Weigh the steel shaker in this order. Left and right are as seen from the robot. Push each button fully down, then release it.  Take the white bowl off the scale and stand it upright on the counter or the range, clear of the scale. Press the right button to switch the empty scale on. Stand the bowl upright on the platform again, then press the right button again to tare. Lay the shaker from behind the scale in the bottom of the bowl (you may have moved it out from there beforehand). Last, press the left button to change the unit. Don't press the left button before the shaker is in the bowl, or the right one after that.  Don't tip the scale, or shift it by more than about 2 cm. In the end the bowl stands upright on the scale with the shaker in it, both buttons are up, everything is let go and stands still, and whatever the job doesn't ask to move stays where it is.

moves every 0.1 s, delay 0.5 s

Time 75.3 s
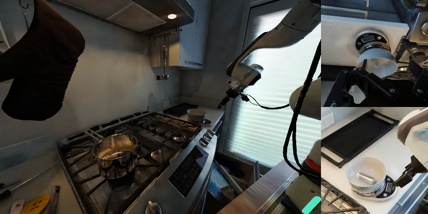C516 R613561455457586528444499417089e632440340

hold
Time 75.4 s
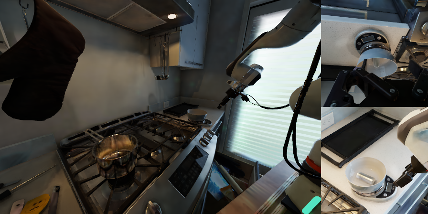C516 R613561455457586528444499417089e632440340

done
